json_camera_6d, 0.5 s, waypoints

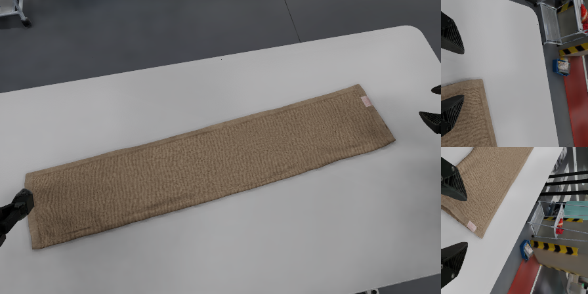R 409 -88 757, -71 -26 66, 57 -76 32, 60. L -405 87 722, -16 -30 94, 99 -4 15, 59. Camera 744, 0 -46 -89
{"right": {"position": [0.409, -0.088, 0.757], "rotation": [-0.415, -0.602, -0.683, 0.570, -0.757, 0.320], "gripper": 0.060}, "left": {"position": [-0.405, 0.087, 0.722], "rotation": [0.013, -0.952, -0.306, 0.987, -0.037, 0.154], "gripper": 0.059}}

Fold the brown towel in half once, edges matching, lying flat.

{"right": {"position": [0.337, -0.033, 0.755], "rotation": [-0.806, -0.297, -0.513, 0.260, -0.955, 0.144], "gripper": 0.040}, "left": {"position": [-0.313, 0.127, 0.698], "rotation": [0.543, -0.836, -0.079, 0.837, 0.532, 0.127], "gripper": 0.040}}
